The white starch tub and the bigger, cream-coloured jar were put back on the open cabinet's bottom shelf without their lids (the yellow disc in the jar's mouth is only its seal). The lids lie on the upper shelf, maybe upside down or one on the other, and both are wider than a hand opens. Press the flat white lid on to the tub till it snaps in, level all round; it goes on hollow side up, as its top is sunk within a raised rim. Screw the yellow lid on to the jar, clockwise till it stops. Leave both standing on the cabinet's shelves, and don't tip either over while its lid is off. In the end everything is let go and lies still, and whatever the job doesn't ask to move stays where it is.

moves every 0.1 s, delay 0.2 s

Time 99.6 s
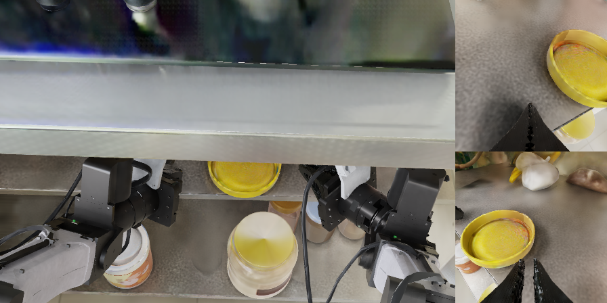C559 R528687362437531571575502566011 L482697362549555568586484451000

R493515512493500497489 L518484518514515499500
R495516511493500498489 L518486516513514498500
R495515513494499497500 L518487516513513498500
R495514511495499498500 L516489514512513498500
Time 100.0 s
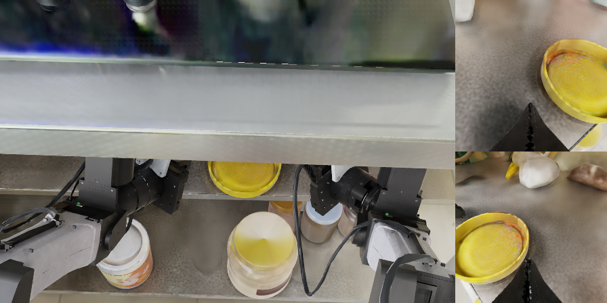C559 R525689367437535569574502567000 L485696368555551566580490441000

R495514509495499498500 L515488513512512498500
R495513508495499498500 L514487514512511498500
R495513509495499498500 L514487514512511498500
R495512509496499498500 L514488513511511498500
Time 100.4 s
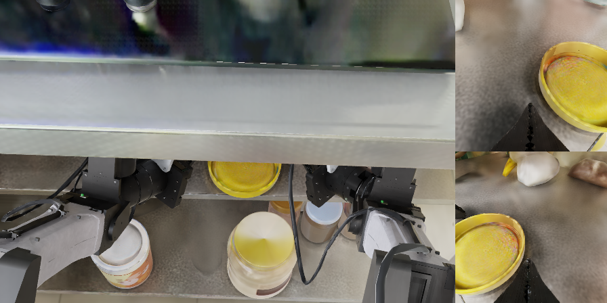C559 R524690370437537568574503567000 L487696370558550564577493437000

R496512506496499498500 L513489511510509498500
R497512504496499499500 L511490508509508497500
R498511502497499499500 L510491506508507497500
R498511502497499499500 L510491506507507497500
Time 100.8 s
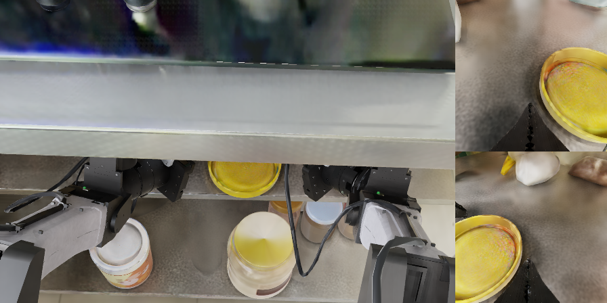C559 R523690372437538568574503567000 L488695372560548564574496433000

R498510502497499499500 L509491506507506497500
R498510502497499499500 L509491506507506497500
R498509501 L507492505507505497500
R498506499 L506491505506503497500
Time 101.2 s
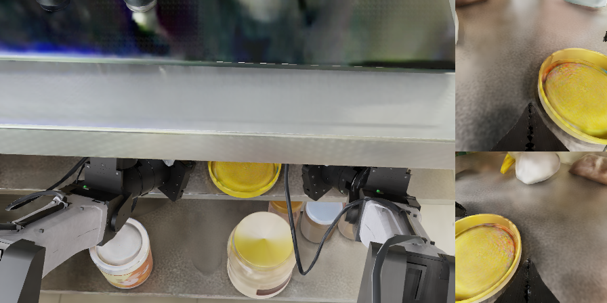C559 R523691373437540567574503567000 L489695372562547563572497431000

R499502500 L504490505505502498500
L502492504504501499500
L501496502
hold
